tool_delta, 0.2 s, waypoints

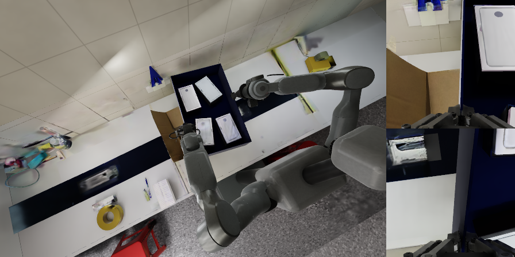R 231 993 482, -20 92 34, -93 -7 -36, 7. L -54 996 306, -18 78 59, 95 -1 31, 4. Camera 1400, 0 96 27, 100 0 0

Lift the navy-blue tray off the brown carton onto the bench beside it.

R502485494500500499493 L507512504501500500496
